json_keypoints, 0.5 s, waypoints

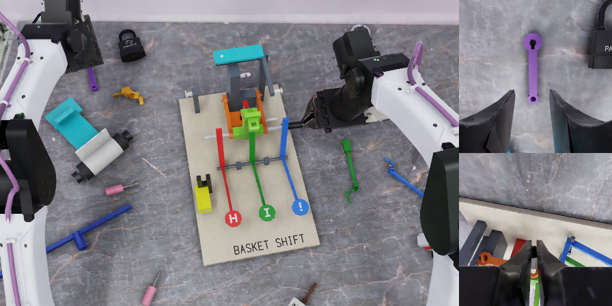R 443 -147 72, 21 16 -96, -96 -18 -23, 5. L 596 331 69, 58 20 -79, 31 -95 -2, 36. Camera 5 6 868, 42 1 -91, 0 -100 -1
{"right": {"points": [418.6, -166.1, 187.9, 455.7, -144.4, 75.1, 431.3, -148.8, 69.2]}, "left": {"points": [526.2, 307.1, 163.8, 604.4, 304.7, 68.6, 586.9, 358.1, 69.5]}}

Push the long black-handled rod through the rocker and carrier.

{"right": {"points": [413.4, -139.2, 190.0, 451.2, -115.2, 78.0, 428.1, -119.3, 71.9]}, "left": {"points": [526.2, 307.1, 163.8, 604.3, 305.0, 68.6, 587.0, 357.8, 69.5]}}
